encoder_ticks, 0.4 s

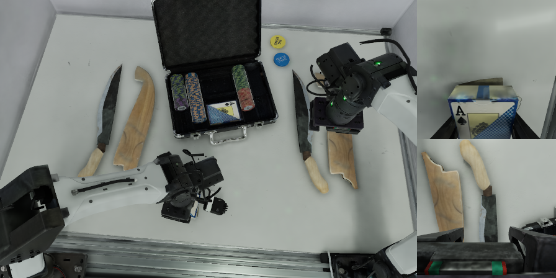R joints 23 102 90 -74 2 29, 316 -270 158, 7 -1 -100, 10 100 0, 59. L joints -64 115 77 -52 1 38, 159 70 31, 0 -1 -100, -97 23 0, 61. Camera -5 7 851, 38 0 -92, 1 -100 0
2312,3208,3071,1202,2075,2376,59,1316,3355,2929,1461,2058,2478,61

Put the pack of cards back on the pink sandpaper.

2312,3208,3071,1202,2075,2376,60,1317,3355,2929,1462,2058,2478,80
